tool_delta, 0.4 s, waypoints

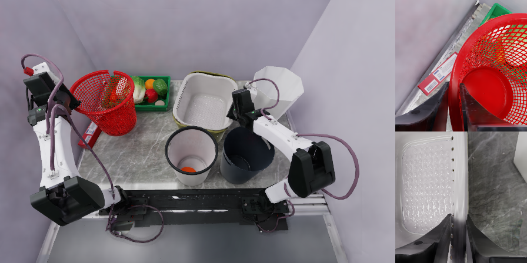R 182 695 524, 3 62 78, 94 25 -23, 20. L -481 547 459, -45 48 75, 82 -10 56, 16. Camera 864, 2 86 51, 100 -2 0

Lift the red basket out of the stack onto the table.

R500500500500500500480 L473478530501504498484
